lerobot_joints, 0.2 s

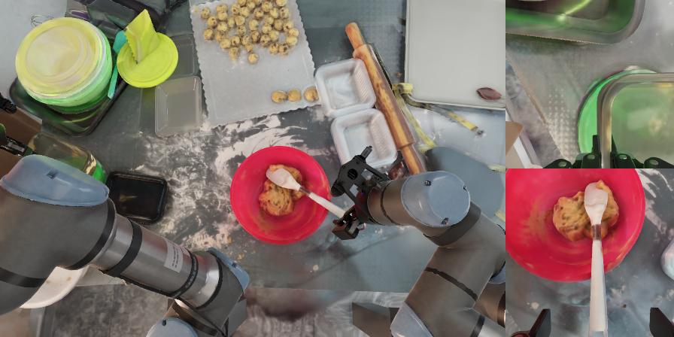R joints -35 -60 -136 -59 92 2, 293 -78 201, 13 23 -96, 80 -60 -4, 87. L joints -31 -118 -85 -77 88 79, 437 735 118, -6 -16 -99, -34 -92 17, 9. Camera 145 55 1013, 28 9 -96, 3 -100 -8
{"right_j1.pos": -35.1, "right_j2.pos": -60.0, "right_j3.pos": -135.7, "right_j4.pos": -59.0, "right_j5.pos": 91.7, "right_j6.pos": 2.3, "right_grip.pos": 100, "left_j1.pos": -30.9, "left_j2.pos": -117.6, "left_j3.pos": -84.6, "left_j4.pos": -77.2, "left_j5.pos": 88.5, "left_j6.pos": 79.4, "left_grip.pos": 10}

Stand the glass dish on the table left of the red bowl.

{"right_j1.pos": -31.2, "right_j2.pos": -51.7, "right_j3.pos": -141.9, "right_j4.pos": -57.4, "right_j5.pos": 88.3, "right_j6.pos": 4.6, "right_grip.pos": 100, "left_j1.pos": -30.9, "left_j2.pos": -117.6, "left_j3.pos": -84.6, "left_j4.pos": -77.2, "left_j5.pos": 88.5, "left_j6.pos": 79.4, "left_grip.pos": 0}
